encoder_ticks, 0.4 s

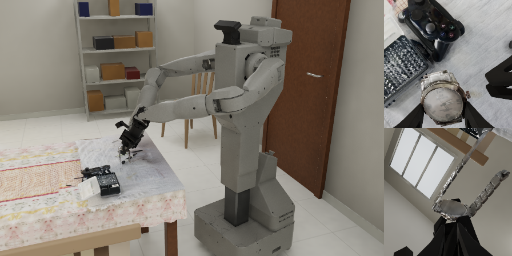R joints -70 -47 105 83 139 -31 11, 704 -89 160, 64 77 0, -65 55 -53, 13. L joints 82 27 -99 -78 78 47 2, 727 -34 165, 35 -35 -87, -81 -58 -9, 40. Torso joints -329. Base. Camera 1411 1511 879, -54 -77 -34, -82 57 0
1254,1514,3247,2995,3635,1700,2176,13,2985,2354,925,1166,2932,2585,2076,40,-329,0,0,2048

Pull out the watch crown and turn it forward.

1254,1514,3247,2995,3635,1700,2176,13,2985,2354,925,1166,2932,2585,2076,0,-329,0,0,2048
